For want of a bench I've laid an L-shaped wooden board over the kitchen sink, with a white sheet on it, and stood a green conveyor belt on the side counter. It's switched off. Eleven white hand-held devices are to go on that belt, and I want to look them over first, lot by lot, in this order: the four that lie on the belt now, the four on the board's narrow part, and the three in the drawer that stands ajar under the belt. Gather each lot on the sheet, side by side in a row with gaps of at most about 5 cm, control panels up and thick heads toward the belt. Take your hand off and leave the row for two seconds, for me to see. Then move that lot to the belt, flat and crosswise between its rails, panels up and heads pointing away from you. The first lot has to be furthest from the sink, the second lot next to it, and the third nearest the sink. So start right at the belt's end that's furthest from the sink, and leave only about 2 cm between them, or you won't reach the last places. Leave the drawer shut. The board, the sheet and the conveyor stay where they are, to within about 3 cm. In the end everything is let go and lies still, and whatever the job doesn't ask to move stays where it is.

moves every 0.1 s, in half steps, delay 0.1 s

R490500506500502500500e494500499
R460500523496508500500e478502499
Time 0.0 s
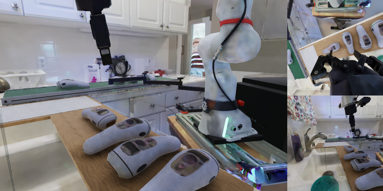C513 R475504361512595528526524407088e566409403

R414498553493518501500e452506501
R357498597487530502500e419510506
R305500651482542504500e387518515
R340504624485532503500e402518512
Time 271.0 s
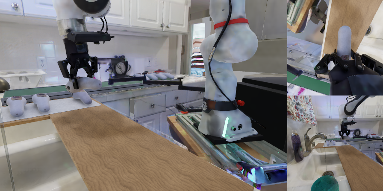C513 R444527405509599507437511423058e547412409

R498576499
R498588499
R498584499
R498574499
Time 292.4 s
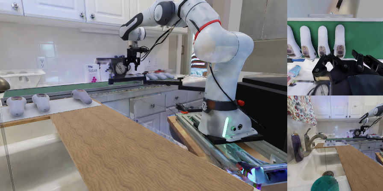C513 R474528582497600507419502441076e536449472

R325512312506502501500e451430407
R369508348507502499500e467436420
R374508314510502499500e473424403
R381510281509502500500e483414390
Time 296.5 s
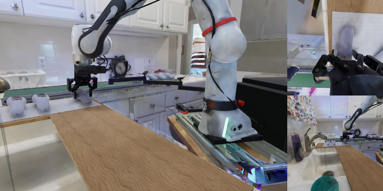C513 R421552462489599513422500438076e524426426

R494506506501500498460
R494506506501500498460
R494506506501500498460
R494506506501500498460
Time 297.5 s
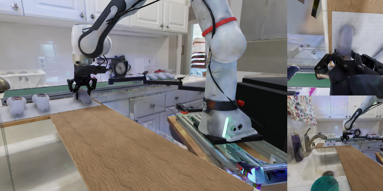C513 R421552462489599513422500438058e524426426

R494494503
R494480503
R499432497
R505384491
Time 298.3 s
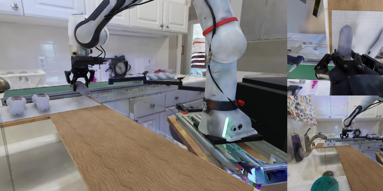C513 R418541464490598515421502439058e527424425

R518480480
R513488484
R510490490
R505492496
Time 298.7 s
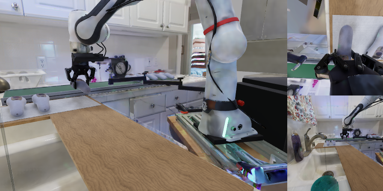C513 R420538462491599514421501438058e530422424

R501496498
hold
R496502503
R495502504
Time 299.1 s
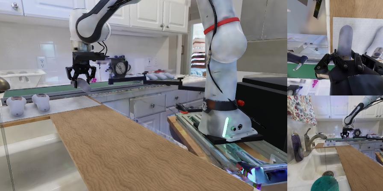C513 R421537461490599514422501438058e531421423

R495502504
R495502504
R495502504
R494502503
R495502502
R495502502
R495502502
R500454500
R503404499
R518374521
R534358542
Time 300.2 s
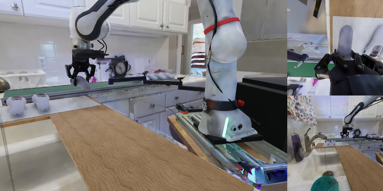C513 R420533462489599514422500438058e532420423

R547386565
R552422579501502498490
R551462585
R547488585
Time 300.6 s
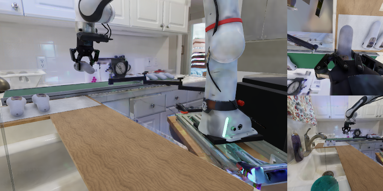C513 R425516472488598514422499438058e540416423

R543500583
R541502582498502495490
R539502583
R537502587
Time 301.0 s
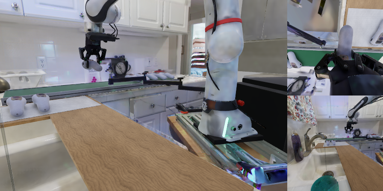C513 R432514486489598514421500439058e542416426

R533502589
R530502590
R528502591
R525502591499502497490
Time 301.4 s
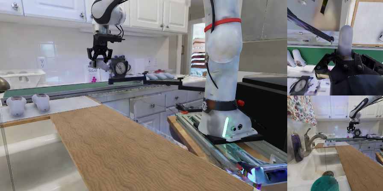C513 R437514498489598514421500439058e542416428

R525502591
R525502591
R525502591
R525502591
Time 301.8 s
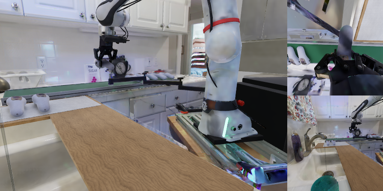C513 R442514511489598515421500439058e541417432

R526502594
R526502594499502497490
R525502596
R523502595
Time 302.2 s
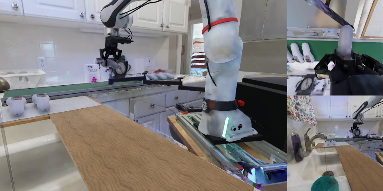C513 R447514525489598515420500440058e540419437

R523502595
R523502595
R523502595498502495490
R523502595
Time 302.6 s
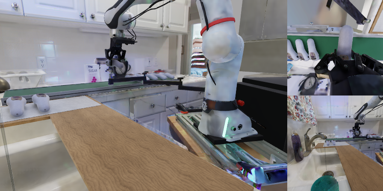C513 R452514538489598515420500440058e538422442

R522502597
R522504597
R520514596
R520522596
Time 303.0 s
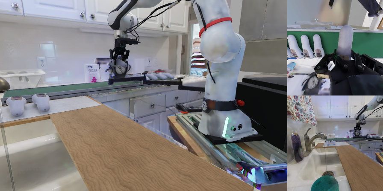C513 R458514553490598515420500441058e536427449

R515540588
R510556581500502496490
R503574565
R496586553
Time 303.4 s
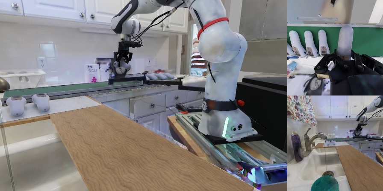C513 R461519563490598514419501441058e535432455

R488594542
R483596534
R483584527
R484572521
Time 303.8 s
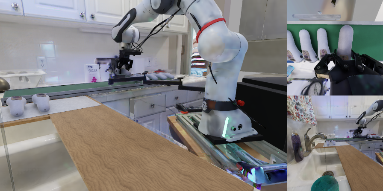C513 R462534568492599513419501441058e531439461

R484550516
R485534515
R486518513
R487508511
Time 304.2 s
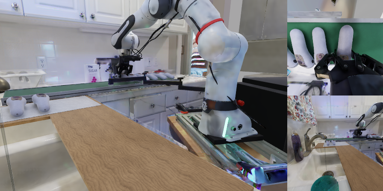C513 R461541568492599513419502441058e529443463

R488502509
R490500510
R491502509502500501518
R494504506502500501518
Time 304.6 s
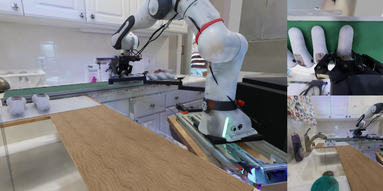C513 R460541569492599514419502441058e529444463

R496504503502500501518
R500506500500500500511
R502508496
R502508496
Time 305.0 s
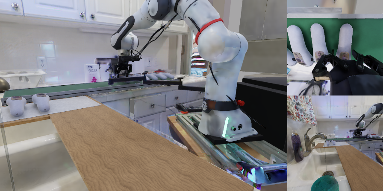C513 R459541570491598515419502441076e529444463

R502506496
R502502496
hold
hold
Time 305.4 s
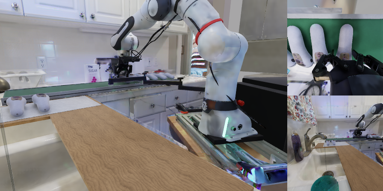C513 R459542570491599515419502441076e529444463

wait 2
R502484496
R503470495
R506424489
R510380482
R513392480
R516420479
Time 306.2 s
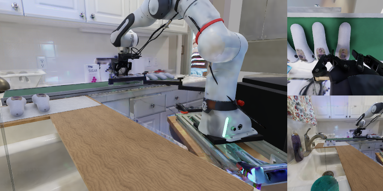C513 R458531570489598516419501441076e530442462

R519460483
R518492487497500494500
R517504489497500494500
R517504489498500495500
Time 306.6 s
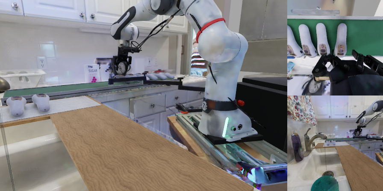C513 R458526569489598515419500441076e531439461

R516502493
R514500496
R509496496
R506492497
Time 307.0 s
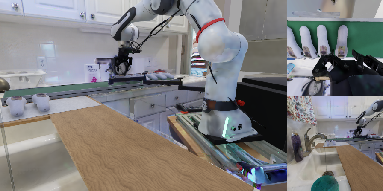C513 R460527569491599515419501441076e531439461

R503492495
R500494496
R502496496
hold
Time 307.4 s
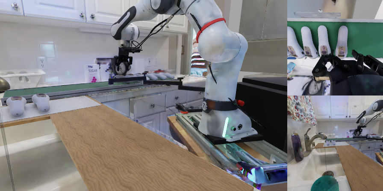C513 R460526568491598515420502441076e532438460

hold
hold
hold
hold
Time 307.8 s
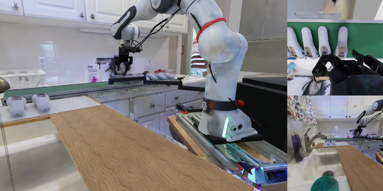C513 R461526568491599515419502441076e531438459

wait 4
R485502494e494504499
R456506469e484504491
R409510429501502498500e470504476
R359516379e456504460
R314522327e442504443
R357520362e456502455
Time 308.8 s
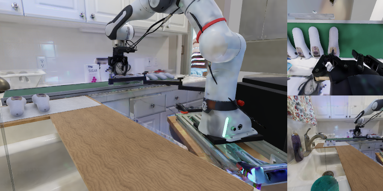C513 R444527554492599515419503441076e527438455

R347522334503504499500e453502444
R340524305504504502500e452502435
R320528250505504503500e448500416
R362522303504504505500e462500433
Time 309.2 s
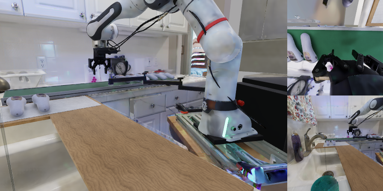C513 R423530529493599515419504441076e520438447

R364522274506502506500e464500425
R376522256507502508500e469498419
R380524221506502510500e472498409
R416518287504502509500e481496430
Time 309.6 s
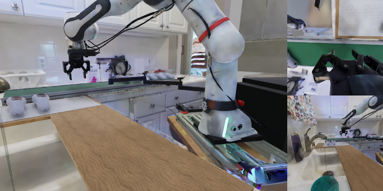C513 R398534486492598519419504441076e513438432

R431516282504502509500e486496431
R447512297503502511500e492496436
R458510299501502510500e495494438
R469508316501502510500e498494442
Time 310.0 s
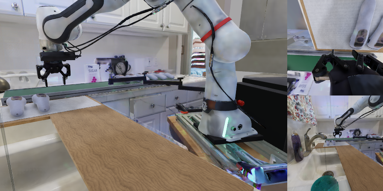C513 R388536451488597521420503440076e510439421

R480506366501502507500e501494457
R492502432499502506500e504494480
R498500483
R499498511
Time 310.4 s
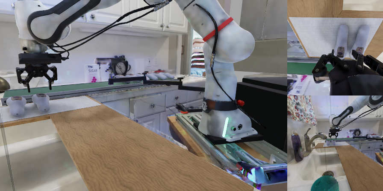C513 R386537432487597521420502440076e509438414

R498498515
R500498509
hold
hold
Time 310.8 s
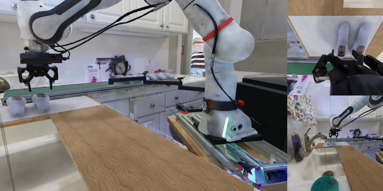C513 R386537435486597521419501441076e510438415

R501500494
R499500493
R498500495
hold
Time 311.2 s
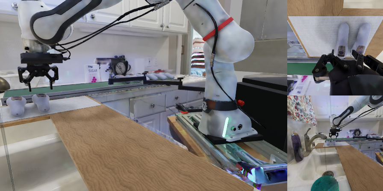C513 R386537434485597521419500441076e510438415

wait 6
R497522501
R496542500
R495562502
R490576506
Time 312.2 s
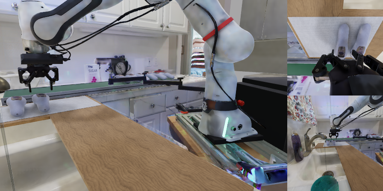C513 R386538434485597520419500441076e510438415

R486580508
R484576512
R484560512
R484546512
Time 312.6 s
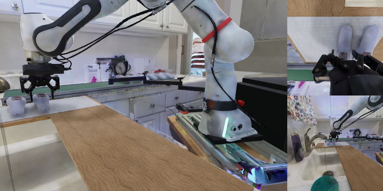C513 R386548434486597519419500441076e507441416

R484528509
R484516509
R487508507
R492504507
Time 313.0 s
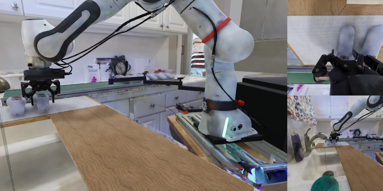C513 R386552434486597519419500441076e506443416

R492504507504498502460
R492506507504498502460
R492506507504498500460
R493506508504498500460
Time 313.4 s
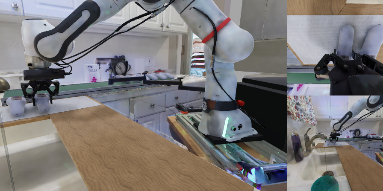C513 R386552434485597519419499441058e506443416

R495506509504500500460
R495506509504500500460
R494506506504500500460
R494506506
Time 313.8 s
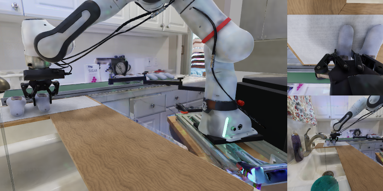C513 R386552434485597520420500441058e506443416

R495506504
R495506504
R495506504
R494494503
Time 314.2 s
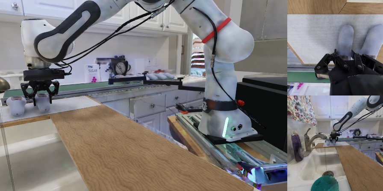C513 R386552434485597521420500441058e506443416

R492480502
R496444495
R501408489
R508374482
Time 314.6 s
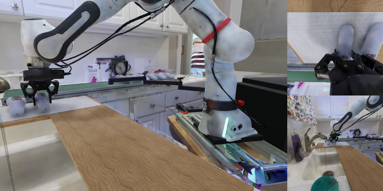C513 R384550435484596522419500441058e506443415

R518350476
R524374477
R526410478496498495490
R527450480496498495490
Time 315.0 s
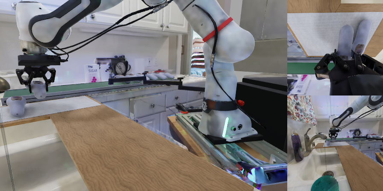C513 R383535434483596523419500442058e509439415

R525474484494496494490
R523482483494496494490
R523482483494496494490
R520480484495496497490
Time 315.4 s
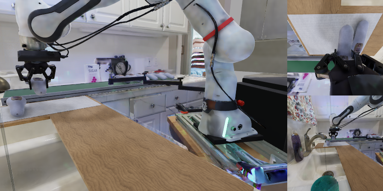C513 R384534434484596523419501441058e510437414

R517480486495498497490
R514484492
R510492499
R504500502
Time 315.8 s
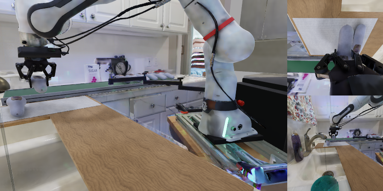C513 R386531432485597521420501440058e512436414

R501506503
R497506501
R496504500
R492502498
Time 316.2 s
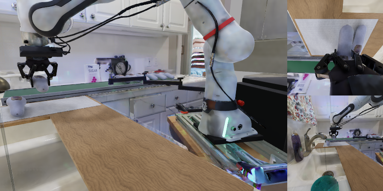C513 R387531432486597521420501440058e512435415

R491500500
R493500501
R493500501
R493500501
R493500501
R494500519e497504505
R498494570e499502522
R508488646e502502549
R526480734500500500490e509500578
R556472809499500497490e521498603
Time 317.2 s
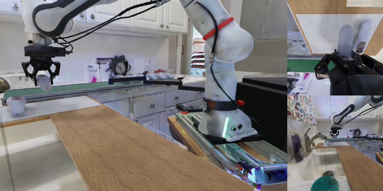C513 R388530442486597521419501441058e513435418

R549476739e518498579
R574472760e528498586
R602468771e539496587
R580476695e530496562
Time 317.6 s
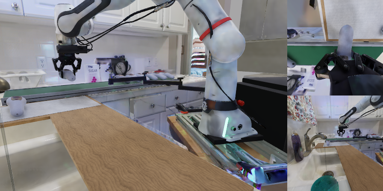C513 R400526490488597521419502442058e517435434

R614470732502498501490e542494573
R643466746e552494576
R612472678e541494554
R636468689503498499490e549494557
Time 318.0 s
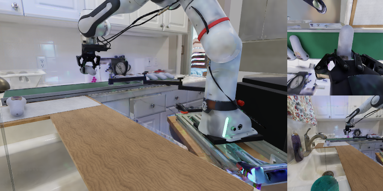C513 R416523523488597521419502442058e522435444

R638470672e549494552
R634472654e548494545
R607476616503498499490e539494533
R562484562e524494518
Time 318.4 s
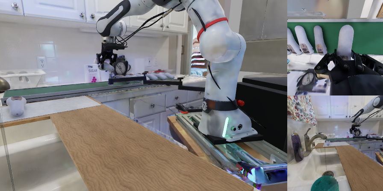C513 R438520551488597522418503442058e529434453

R519490515
R491494488
R485494482
R492494489
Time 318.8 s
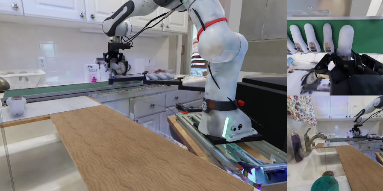C513 R443519556488597522419503442058e532434455

R500494496
R506496501
R508498502
R508500502
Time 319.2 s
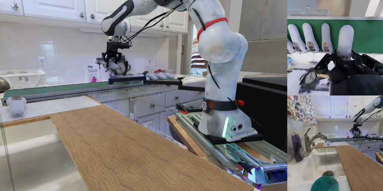C513 R442518555487597522419503441058e532434455

R508502502
R508502502
R506502501
R505502498
